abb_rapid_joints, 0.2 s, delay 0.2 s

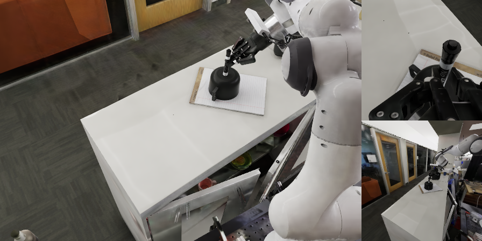R joints -24 31 -11 -92 52 95 54, 621 -169 159, 20 74 -64, 96 -28 -2, 16. Camera -69 403 922, 54 -29 -79, -47 -88 0
MoveAbsJ [-23.6,30.6,-10.9,-91.6,52.4,95.3,53.6], vmax, fine, tool0;
g_MoveTo 16.0;

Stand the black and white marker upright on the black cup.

MoveAbsJ [-23.6,31.4,-10.7,-91.9,52.9,96.9,52.0], vmax, fine, tool0;
g_MoveTo 0.0;
